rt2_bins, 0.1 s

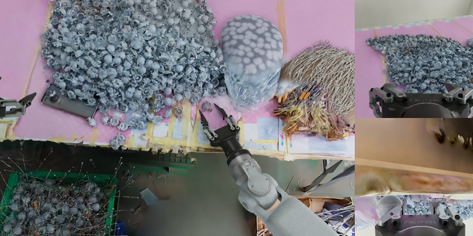R 590 -22 13, 85 47 -24, -48 88 0, 48. L 533 448 233, 74 -31 -60, -36 -93 3, 101. Camera 121 38 1156, 36 2 -93, 6 -100 0

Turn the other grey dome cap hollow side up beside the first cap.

0 129 129 127 128 128 128 131 128 128 128 128 128 128 0
